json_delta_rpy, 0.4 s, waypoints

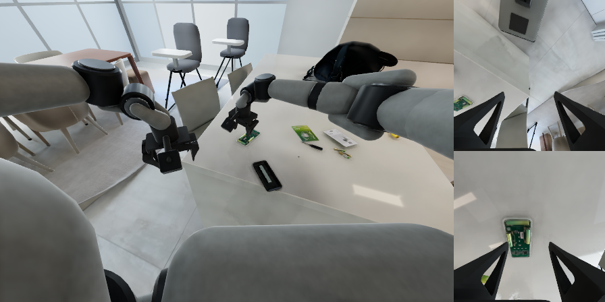R 602 -14 46, 9 -4 -100, 67 74 3, 71. L 357 203 127, -1 -1 -100, -31 95 -1, 89. Base. Camera 63 61 459, 71 -1 -71, -2 -100 0

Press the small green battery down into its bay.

{"right": {"position": {"x": -1.6, "y": -3.5, "z": 1.1}, "grip": 0.89}, "left": {"position": {"x": -0.7, "y": 0.0, "z": -1.0}, "rotation": {"roll": 0.0, "pitch": 0.5, "yaw": 0.5}}}
